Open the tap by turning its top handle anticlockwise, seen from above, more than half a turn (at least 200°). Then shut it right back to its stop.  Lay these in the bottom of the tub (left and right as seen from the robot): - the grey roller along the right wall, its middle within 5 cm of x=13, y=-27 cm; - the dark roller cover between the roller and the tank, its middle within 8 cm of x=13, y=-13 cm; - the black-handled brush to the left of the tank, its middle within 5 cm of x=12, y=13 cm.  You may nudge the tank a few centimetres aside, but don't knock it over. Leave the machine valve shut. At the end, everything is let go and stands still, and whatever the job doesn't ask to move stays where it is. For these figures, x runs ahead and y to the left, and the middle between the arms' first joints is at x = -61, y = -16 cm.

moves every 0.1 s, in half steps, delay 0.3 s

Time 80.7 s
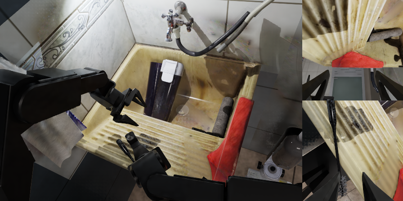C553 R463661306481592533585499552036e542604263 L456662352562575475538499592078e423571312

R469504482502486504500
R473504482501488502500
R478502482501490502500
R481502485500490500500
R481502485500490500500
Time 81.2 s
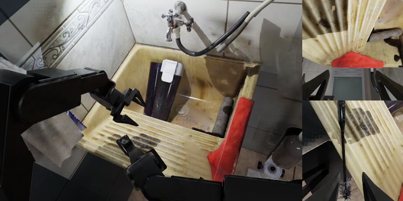C553 R460662305478592533582500557036e541605265 L456662352562575475538499592078e423571312

R482502486500492500500
R485500487500494500500
R488500488
R492500493
R496500495
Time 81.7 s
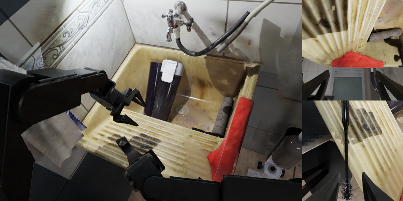C553 R458662304477592533581499559036e541606265 L456662352562575475538499592078e423571312

hold
hold
hold
hold
R493518508500498500494
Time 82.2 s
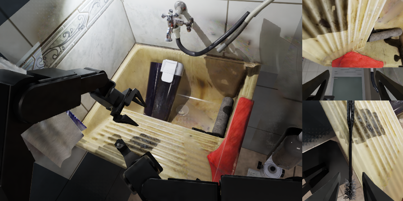C553 R457662303476592532579500561036e540606266 L456662352562575475538499592078e423571312

R486534516500498500494
R485544519
R492542520
R499534521
R503522516
R504522513
R503520516
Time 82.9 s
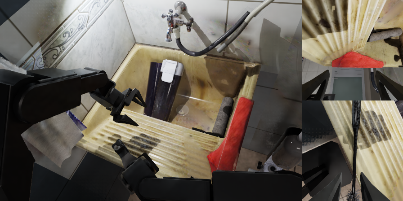C553 R453668305474591532578500563030e537610270 L456662352562575475538499592078e423571312

R500524513
R500522513
R503520514
R503522516
R504518513
